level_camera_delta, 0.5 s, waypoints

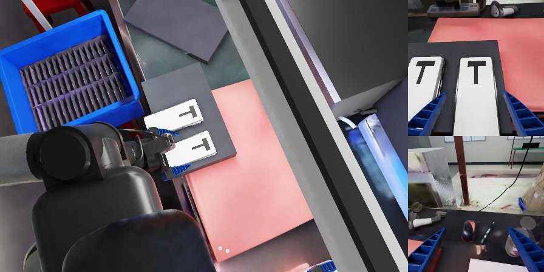R 353 913 -87, 83 29 47, 49 1 -87, 102. L -68 1029 264, 75 60 28, 36 -1 -93, 92. Camera 1158, 0 96 29, 100 0 0

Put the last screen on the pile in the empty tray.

L502525500500500500501
